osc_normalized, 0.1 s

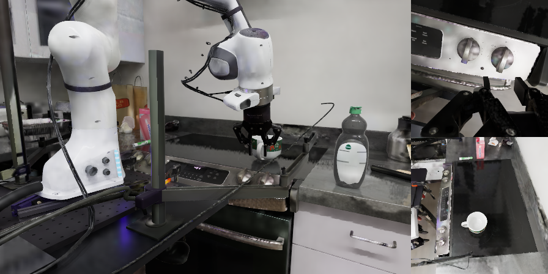R 313 -334 99, 36 8 -93, 25 -97 1, 40. Camera -444 -625 295, 83 52 -19, 53 -85 0

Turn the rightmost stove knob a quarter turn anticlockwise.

[0.001, -0.004, -0.020, -0.004, -0.024, -0.060, 0.09]
